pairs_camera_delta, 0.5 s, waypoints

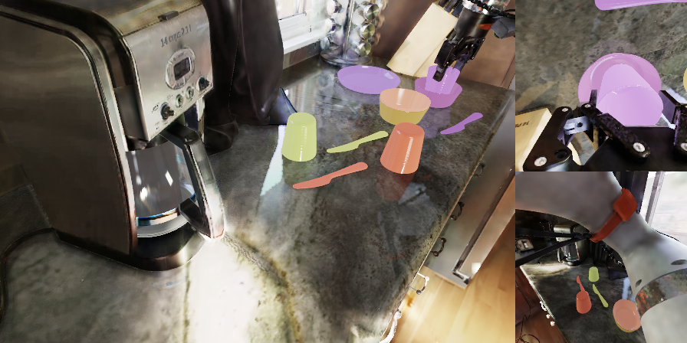R 497 -252 913, -11 72 68, -84 30 -46, 76. Camera 424, 1 -80 -60

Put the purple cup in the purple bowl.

position x=+1 y=+3 z=+9 rotation rx=+2.1 ry=-0.3 rz=-0.1 grip=+12
